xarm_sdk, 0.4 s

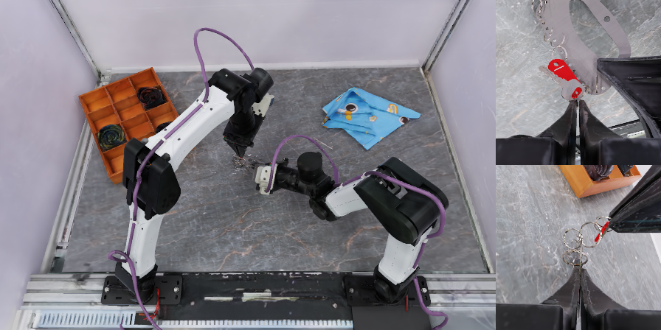R 311 19 94, 40 90 -18, 76 -21 62, 2. L 326 52 149, 14 -8 -99, -44 -90 1, 2. Camera -164 2 955, 49 4 -87, 1 -100 -4
right.set_servo_cartesian([310.8, 19.5, 93.7, 106.7, -50.0, 143.3])
right.set_gripper_position(18)
left.set_servo_cartesian([326.3, 51.9, 149.5, 179.6, -9.4, -25.9])
left.set_gripper_position(15)

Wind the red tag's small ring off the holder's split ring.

right.set_servo_cartesian([307.9, 27.3, 100.4, 104.4, -47.9, 147.4])
right.set_gripper_position(0)
left.set_servo_cartesian([328.2, 50.1, 150.2, 180.2, -9.7, -31.7])
left.set_gripper_position(0)
